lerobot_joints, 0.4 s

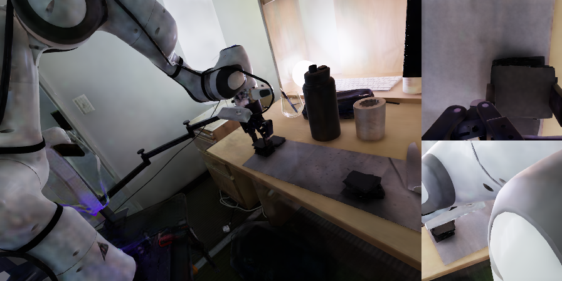R joints 17 34 11 -111 -10 144 6, 548 291 58, -1 0 -100, -45 90 1, 54. Camera 387 -373 457, -1 91 -42, 91 -17 -38
{"j1.pos": 17.1, "j2.pos": 34.3, "j3.pos": 10.9, "j4.pos": -110.7, "j5.pos": -9.6, "j6.pos": 143.8, "j7.pos": 5.9, "grip.pos": 61}

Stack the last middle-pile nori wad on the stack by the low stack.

{"j1.pos": 17.0, "j2.pos": 34.8, "j3.pos": 11.3, "j4.pos": -109.7, "j5.pos": -10.5, "j6.pos": 143.7, "j7.pos": 7.4, "grip.pos": 16}
